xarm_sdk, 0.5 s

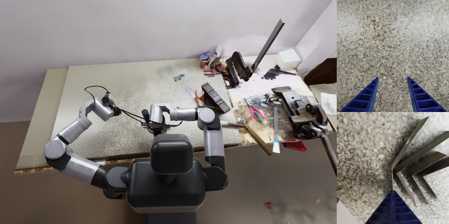R 320 27 21, -1 0 -100, 96 -29 -1, 3. L 445 332 103, 42 4 -91, 9 -100 0, 49. Camera -91 -14 1120, 47 -1 -88, -3 -100 -1
right.set_servo_cartesian([320.1, 26.6, 21.2, -179.5, 0.2, 73.3])
right.set_gripper_position(21)
left.set_servo_cartesian([444.8, 331.7, 102.7, -179.9, -25.0, 5.0])
left.set_gripper_position(407)

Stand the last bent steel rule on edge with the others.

right.set_servo_cartesian([320.2, 26.8, 21.4, -179.6, 0.1, 73.3])
right.set_gripper_position(144)
left.set_servo_cartesian([444.9, 331.9, 102.7, -179.9, -25.0, 5.0])
left.set_gripper_position(409)
